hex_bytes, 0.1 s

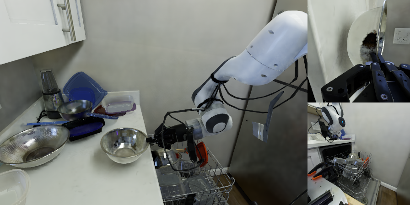R -13 437 553, -96 25 -10, -25 -97 -1, 5. Camera 531, 1 42 91, 100 -1 0

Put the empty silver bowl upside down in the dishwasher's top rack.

8008287BA800800800FFF
